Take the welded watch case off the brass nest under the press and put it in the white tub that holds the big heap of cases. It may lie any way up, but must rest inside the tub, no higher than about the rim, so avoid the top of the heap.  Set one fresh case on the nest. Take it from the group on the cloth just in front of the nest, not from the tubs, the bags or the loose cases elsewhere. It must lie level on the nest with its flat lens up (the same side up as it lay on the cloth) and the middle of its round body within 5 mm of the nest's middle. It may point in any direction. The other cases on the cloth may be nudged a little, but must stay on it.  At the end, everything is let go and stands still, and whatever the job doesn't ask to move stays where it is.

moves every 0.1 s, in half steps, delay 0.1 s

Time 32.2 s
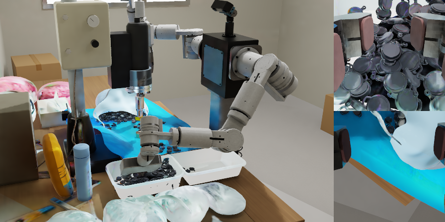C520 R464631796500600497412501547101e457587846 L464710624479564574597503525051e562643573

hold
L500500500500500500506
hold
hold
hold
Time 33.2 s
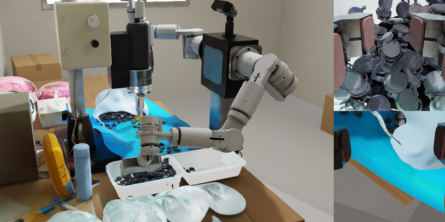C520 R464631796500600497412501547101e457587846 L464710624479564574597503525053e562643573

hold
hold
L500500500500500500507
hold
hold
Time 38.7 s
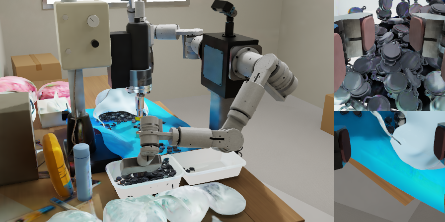C520 R464631796500600497412501547101e457587846 L464710624479564574597503525049e562643573

L500500500500500500506
hold
hold
hold
L500500500500500500507
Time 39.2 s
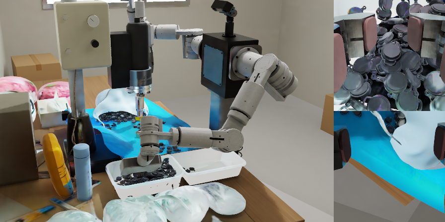C520 R464631796500600497412501547101e457587846 L464710624479564574597503525046e562643573

hold
hold
hold
L500500500500500500506
hold
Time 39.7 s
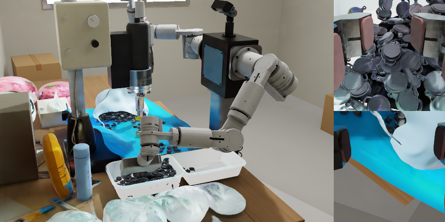C520 R464631796500600497412501547101e457587846 L464710624479564574597503525054e562643573

hold
L500500500500500500505
hold
hold
L503470512502504501500
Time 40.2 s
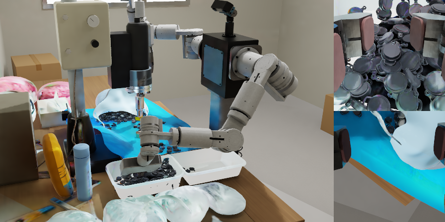C520 R464631796500600497412501547101e457587846 L464710624479564574597503525050e562643573

L509438525502506501500
L510420539504506502505
L515418547506508502500
L520434565509506504500
L524450582512504503500
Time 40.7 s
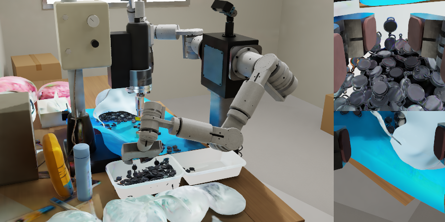C520 R464631796500600497412501547101e457587846 L467694634481561577598503521049e563643574

L535466604516504503500
L539468618517504505500
L542480622517504505500
L542488622518504503505
L543498620518504503500
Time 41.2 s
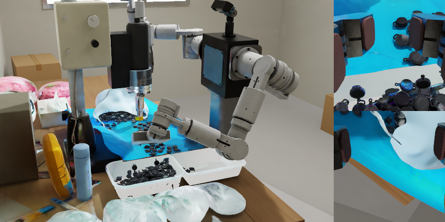C520 R464631796500600497412501547101e457587846 L476685662483549586598504518052e570657582

L544504618516502503500
L547512622514502502500e543564574
L548516624514504502505e544560581
L544516618514504502500
L540520612514504502500
